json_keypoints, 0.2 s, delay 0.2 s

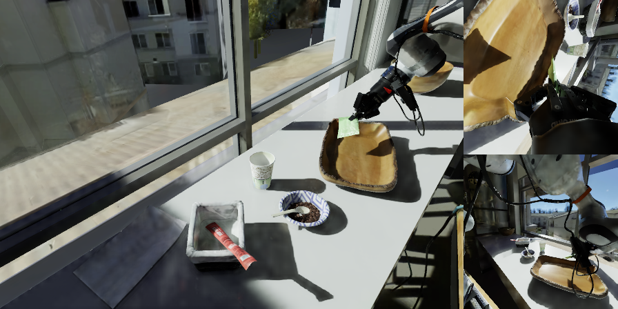R 475 -440 152, 48 51 -71, 49 52 70, 13. Camera 333 566 645, 48 -67 -56, -83 -55 -7
{"arm": {"points": [416.6, -500.9, 237.5, 466.7, -448.8, 140.3, 482.8, -431.9, 163.2]}}

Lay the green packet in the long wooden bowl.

{"arm": {"points": [411.8, -547.4, 195.7, 463.5, -490.6, 102.9, 473.1, -480.0, 117.0]}}
